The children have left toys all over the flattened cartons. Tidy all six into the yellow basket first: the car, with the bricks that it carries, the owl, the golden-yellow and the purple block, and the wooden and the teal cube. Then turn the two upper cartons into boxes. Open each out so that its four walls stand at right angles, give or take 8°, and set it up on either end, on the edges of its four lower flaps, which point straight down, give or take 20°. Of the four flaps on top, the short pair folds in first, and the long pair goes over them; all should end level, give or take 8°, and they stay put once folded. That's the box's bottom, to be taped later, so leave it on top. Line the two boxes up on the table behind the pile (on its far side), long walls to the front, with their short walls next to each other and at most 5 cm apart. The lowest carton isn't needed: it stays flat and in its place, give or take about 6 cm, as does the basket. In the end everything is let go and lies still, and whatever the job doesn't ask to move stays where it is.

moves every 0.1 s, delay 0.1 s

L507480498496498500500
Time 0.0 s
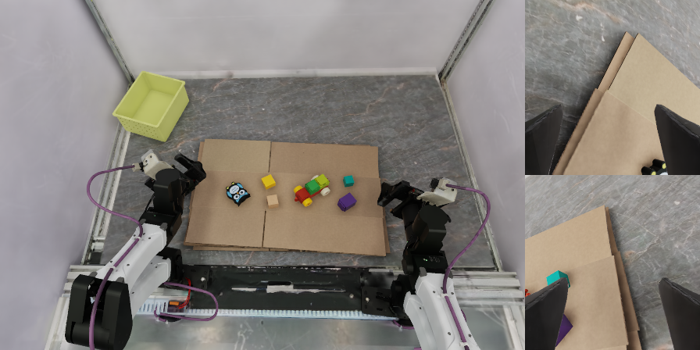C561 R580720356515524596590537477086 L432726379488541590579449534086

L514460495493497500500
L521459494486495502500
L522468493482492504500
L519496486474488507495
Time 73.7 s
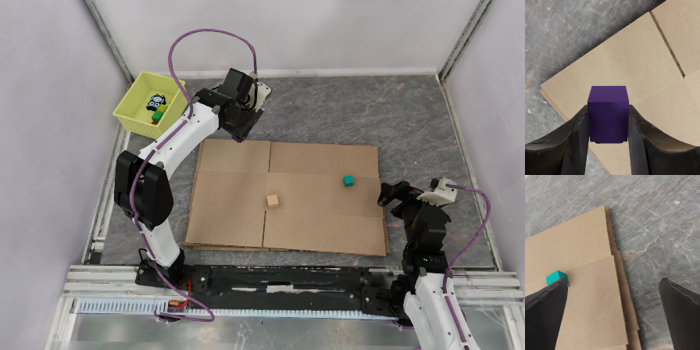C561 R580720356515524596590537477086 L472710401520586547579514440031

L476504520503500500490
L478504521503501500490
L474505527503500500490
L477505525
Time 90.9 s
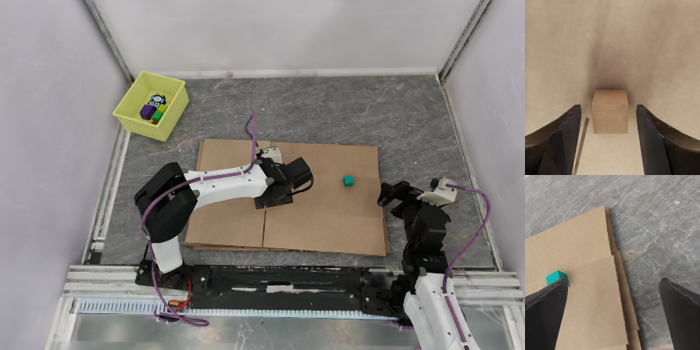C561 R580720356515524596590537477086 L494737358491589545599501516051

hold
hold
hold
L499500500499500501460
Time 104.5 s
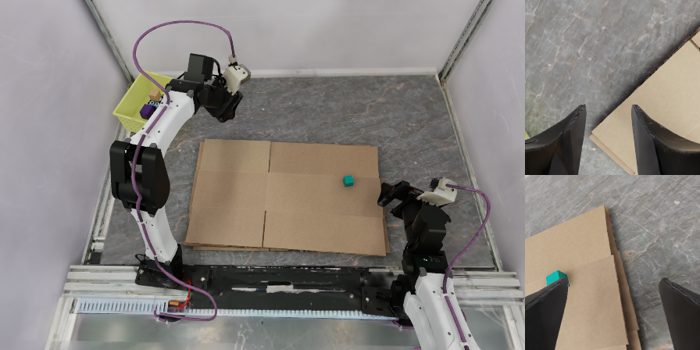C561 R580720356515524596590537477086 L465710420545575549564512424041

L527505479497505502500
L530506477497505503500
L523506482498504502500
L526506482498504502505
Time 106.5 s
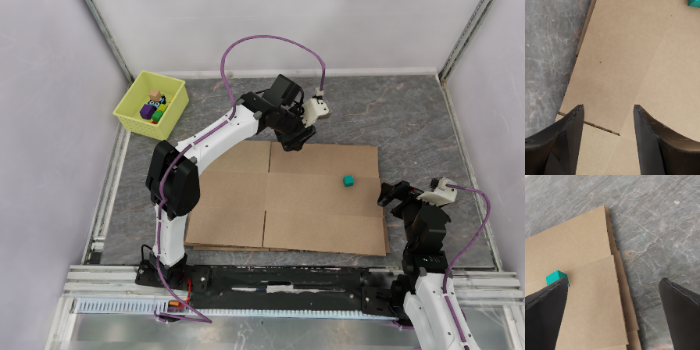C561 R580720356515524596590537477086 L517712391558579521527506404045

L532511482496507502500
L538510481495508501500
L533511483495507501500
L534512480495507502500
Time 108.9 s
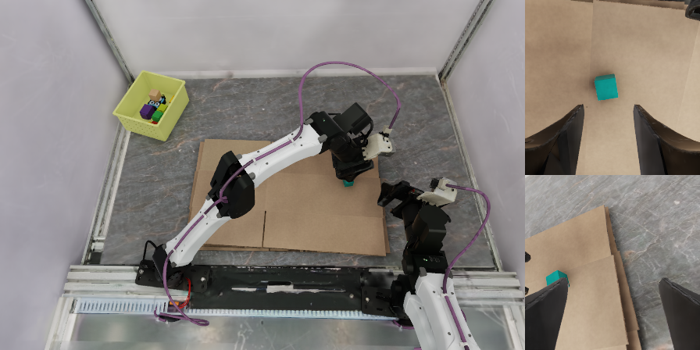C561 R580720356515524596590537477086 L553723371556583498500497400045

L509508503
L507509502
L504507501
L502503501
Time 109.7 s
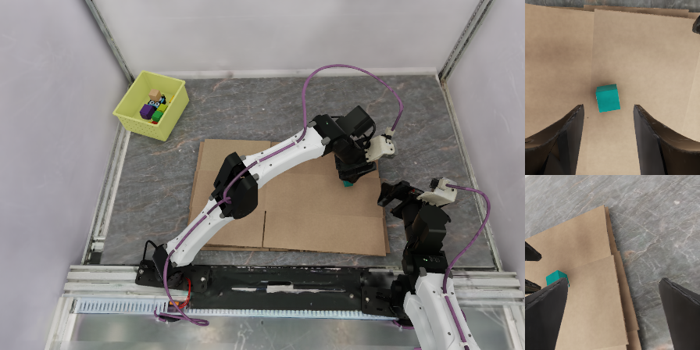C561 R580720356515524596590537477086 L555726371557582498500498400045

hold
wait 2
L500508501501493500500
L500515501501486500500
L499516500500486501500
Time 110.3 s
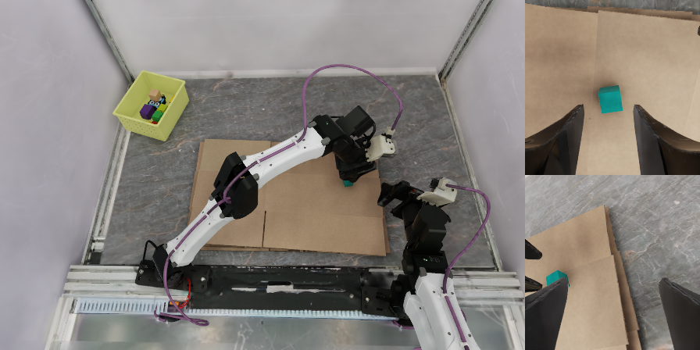C561 R580720356515524596590537477086 L555726372558582500501499400045

L499508501501490499500
L504494503503494495500
L503495502502497496500
L500495501502498497500
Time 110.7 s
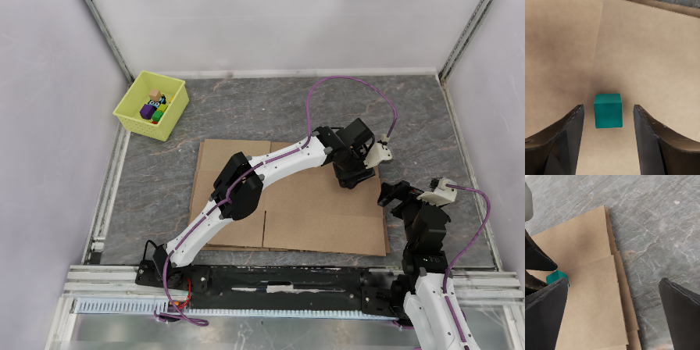C561 R580720356515524596590537477086 L555736371554584505512498401045

L500493501502499497500
L499497500502499497500
L498497499
L498496499
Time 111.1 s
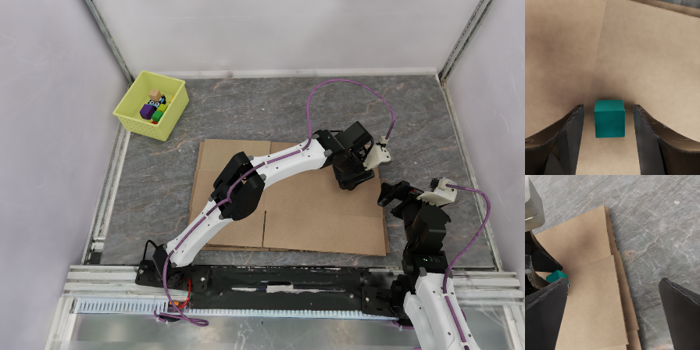C561 R580720356515524596590537477086 L555739372555583506513498401045

L498491499
L497490499
L497490499
L497490498
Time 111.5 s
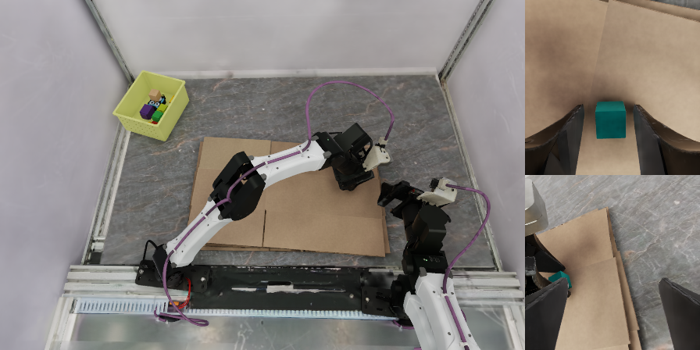C561 R580720356515524596590537477086 L556740372556583507514499401045

L496490498
L496490498
L496491498
L497493498
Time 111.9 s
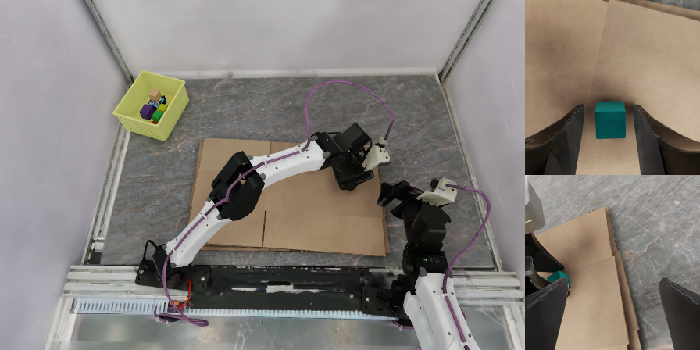C561 R580720356515524596590537477086 L556739372557582507514499401045

L498496499
hold
hold
hold
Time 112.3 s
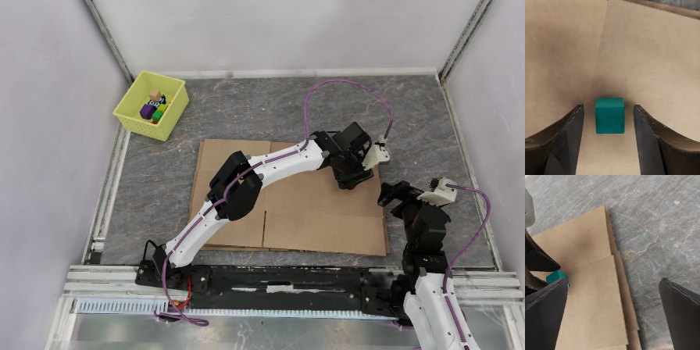C561 R580720356515524596590537477086 L555738372557582508514500401045

L499500499499500501460
L499500499499500501460
L499500499499500501467
L500500499499500501477
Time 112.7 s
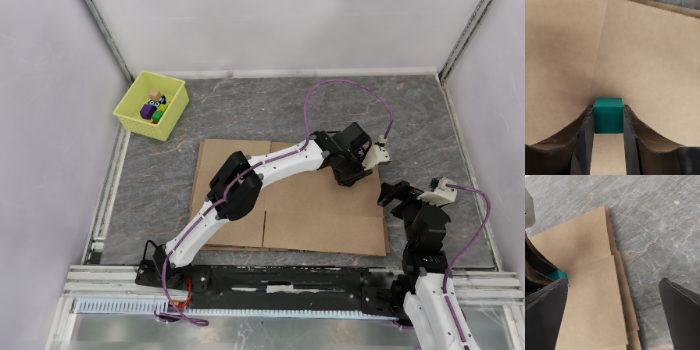C561 R580720356515524596590537477086 L555738372557582508514500401024

L500499500500500500477
L500499500500500500477
L497476502501498500490
L494453504501495499490
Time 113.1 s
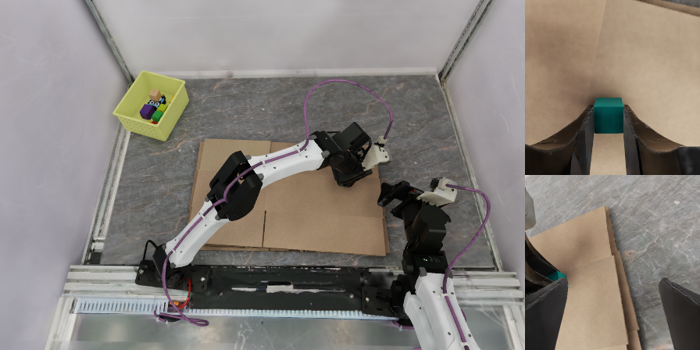C561 R580720356515524596590537477086 L554738372556583507514499401024

L485436513502492498490
L477425521504489497490
L466439526504488497490
L458458531504487499490
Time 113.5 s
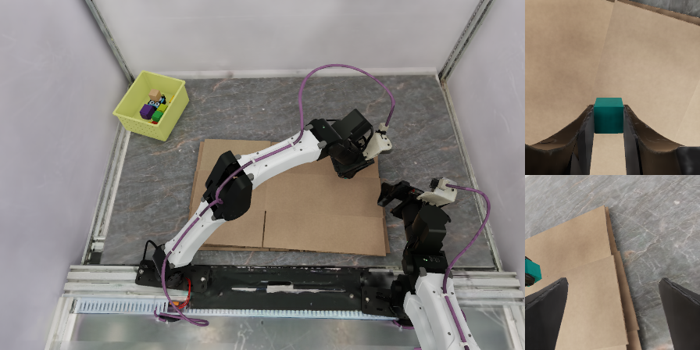C561 R580720356515524596590537477086 L552722373557582511519500402024

L458480529503488500490
L456500527502490503490
L458510525502493504490
L459509527504494503490
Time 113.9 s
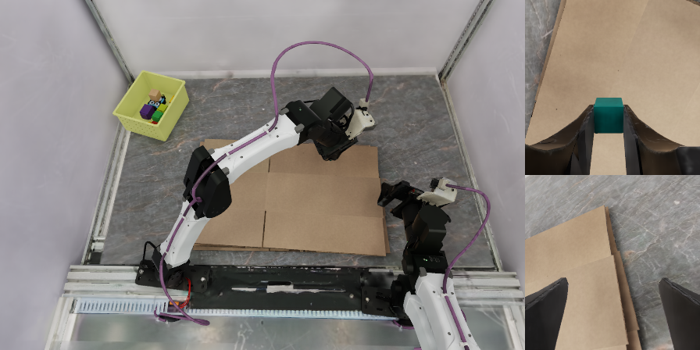C561 R580720356515524596590537477086 L539711380555581520530503405024

L471504525505496500490
L471498527507496498490
L470496528508496498490
L464498529507494499490
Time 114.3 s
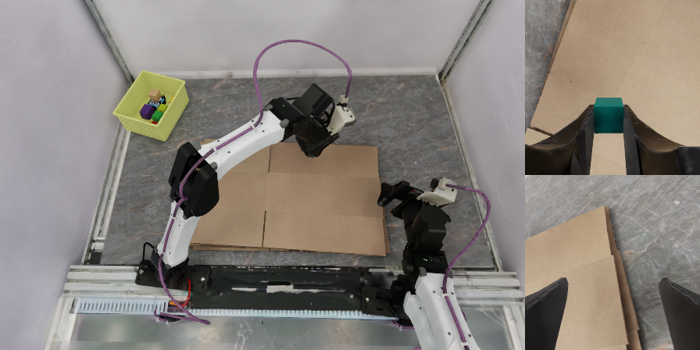C561 R580720356515524596590537477086 L528713384551583523536503407024

L472499527506495499490
L471500528506495499490
L469502526506496499490
L462504526505495499490
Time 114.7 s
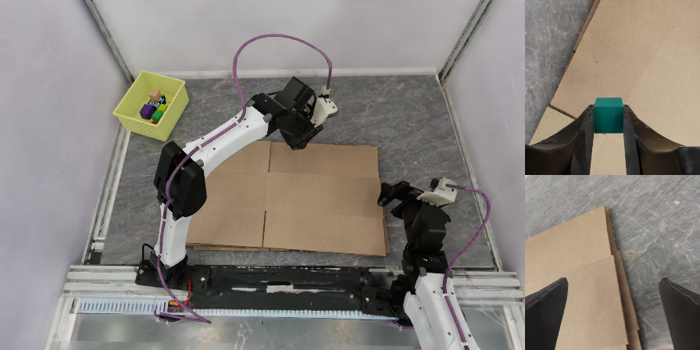C561 R580720356515524596590537477086 L517711390550582529542506410024

L471502523505496499490
L472499525505497498490
L472500524505497497490
L466504523503497498490
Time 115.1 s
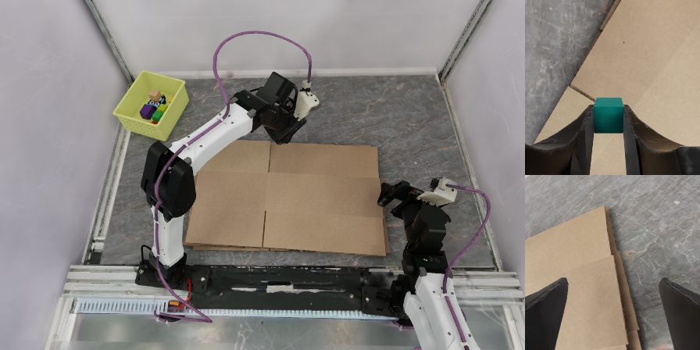C561 R580720356515524596590537477086 L506711396547582533548508413024

L461504526503496498490
L461502528504496498490
L462502526505496498490
L474503519504499498490
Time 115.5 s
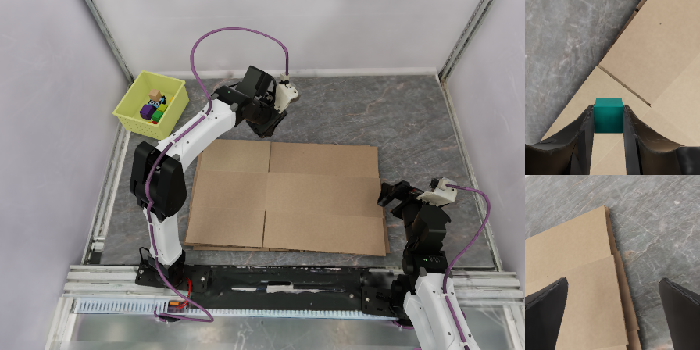C561 R580720356515524596590537477086 L493711402544581538555509417024

L474503520504499499490
L472503522504498499490
L464504524504497499490
L470504521504497499490
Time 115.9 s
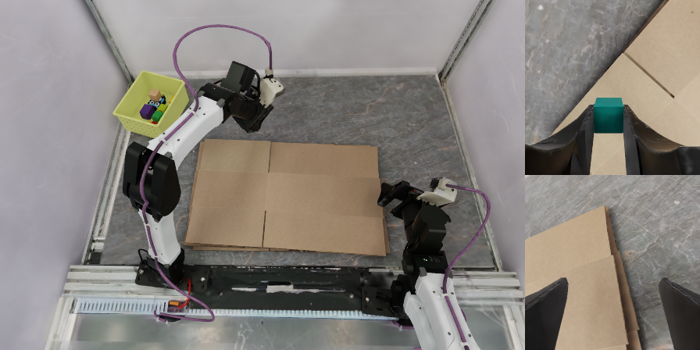C561 R580720356515524596590537477086 L484710407542581542560510420024

L470503521504497499490
L471502522505498499490
L466503526505497499490
L471503523504498499490
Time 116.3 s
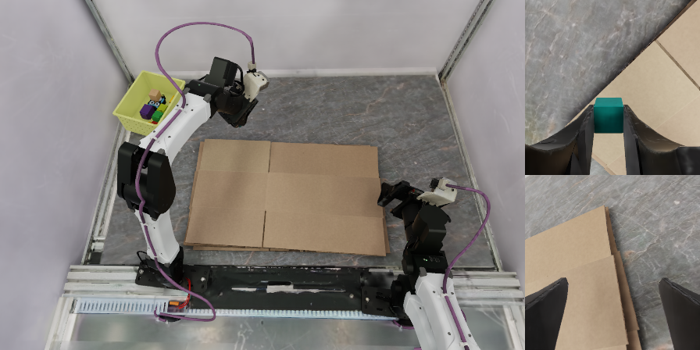C561 R580720356515524596590537477086 L473710412539580546565512425024

L470504524504498499490
L471505526504498499490
L467505530504497499490
L472506529504498500490
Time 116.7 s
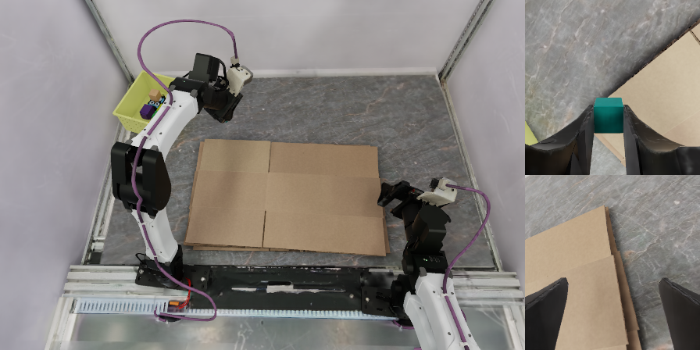C561 R580720356515524596590537477086 L463710417535580549569513429024

L470506530504497500490
L469510528503498500490
L463513529502497500490
L470513526
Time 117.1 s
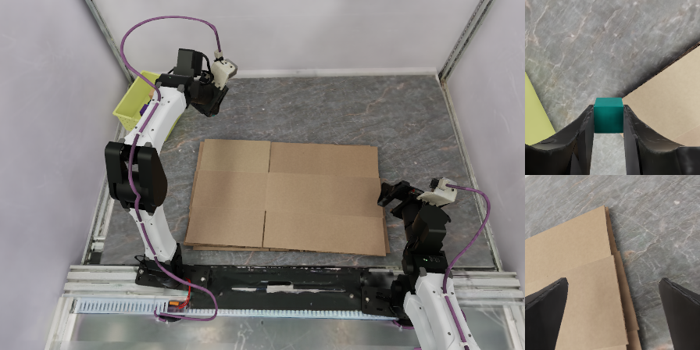C561 R580720356515524596590537477086 L452708422532579553574515434024

L469512526501497500490
L469512525501498500490
L463512527500497500490
L468514521
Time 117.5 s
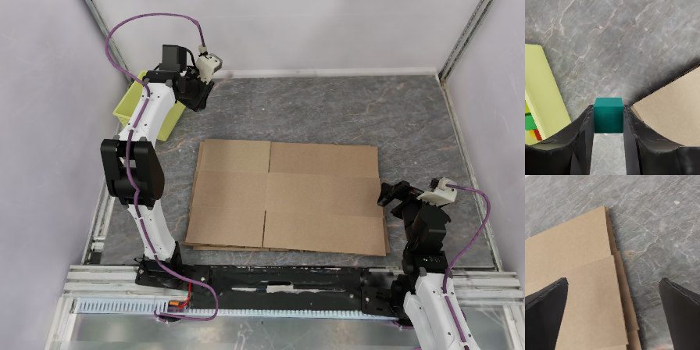C561 R580720356515524596590537477086 L444708427529578556577516438024

L467516521499497501490
L468517521499497500490
L463515525500497500490
L468515522
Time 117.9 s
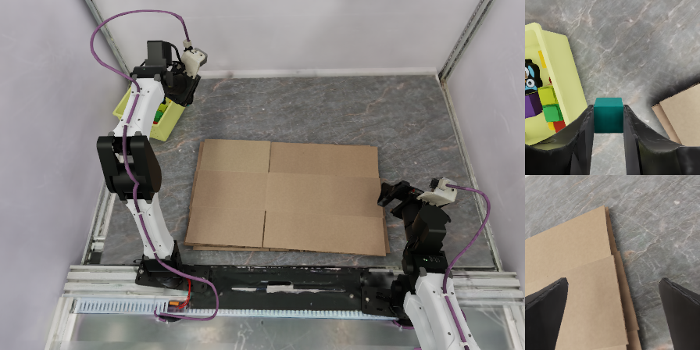C561 R580720356515524596590537477086 L433708432524578558581517444024

L465516521500497500490
L466516522499497500490
L462515526500496500490
L468516522
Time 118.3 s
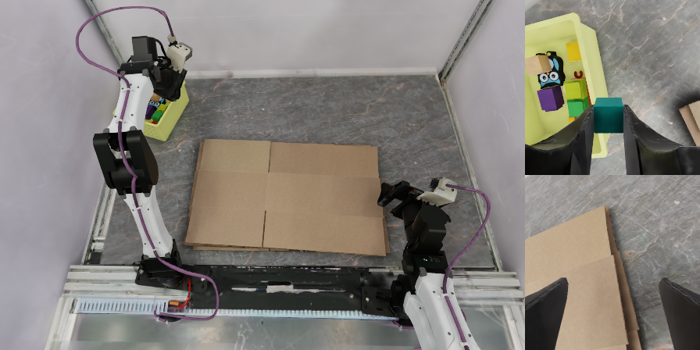C561 R580720356515524596590537477086 L423708437520577561584518449024

L465518519499497500490
L464518519499497500490
L459516524500496500490
L466518519
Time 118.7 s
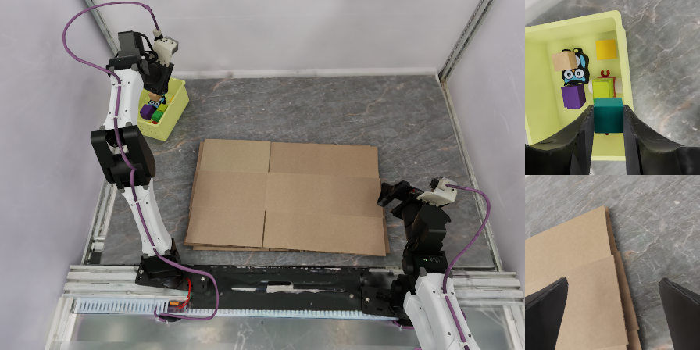C561 R580720356515524596590537477086 L411707444515575564587520456024

L464523518498497500490
L464527517497497500490
L459527522498496501490
L467528516497497501490
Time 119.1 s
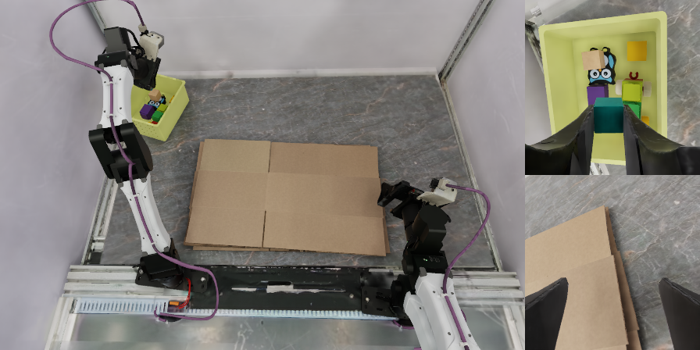C561 R580720356515524596590537477086 L400707449510574566590522462024

L472540512495498500490
L478549511494499500490
L482548513495499500490
L483555512495500500490
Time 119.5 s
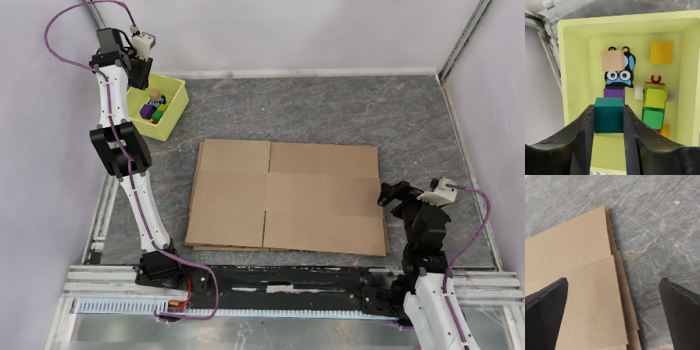C561 R580720356515524596590537477086 L393713453508576565591521465024

L485553509495500500490
L486548509497501500490
L487544510
L490543511498501500490
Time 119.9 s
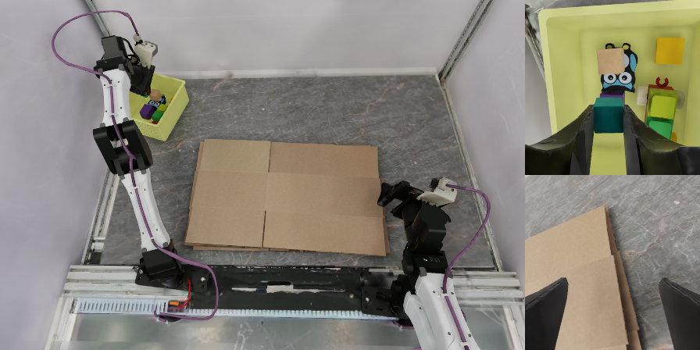C561 R580720356515524596590537477086 L392722454508579561592518464024

L492542509
L494542508497500500490
L495536508
L496531509499500500490
